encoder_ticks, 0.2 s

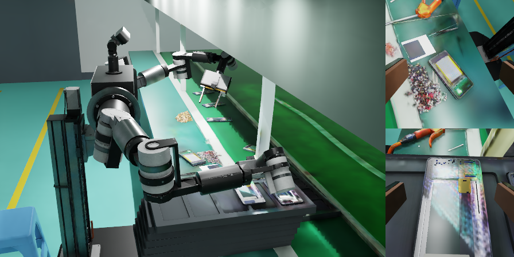R joints -14 17 19 -81 135 90 -86, 444 -527 231, -3 76 -64, 100 6 3, 73. L joints -13 60 8 -73 34 -87 -117, 443 217 279, -42 -57 -71, -90 36 24, 74. Camera 84 -1769 878, 13 93 -34, 99 -14 0
1894,2238,2259,1127,3584,3067,1073,73,1899,2732,2140,1212,2439,1063,722,74

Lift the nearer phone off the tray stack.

1887,2236,2258,1127,3583,3055,1066,74,1899,2732,2140,1212,2439,1063,722,74
